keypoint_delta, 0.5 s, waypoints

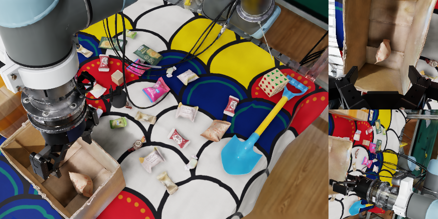R -166 557 197, -8 99 -13, 51 15 85, 87. Camera 744, 4 87 49, 100 -4 0

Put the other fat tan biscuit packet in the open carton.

R632452551491502507508498508
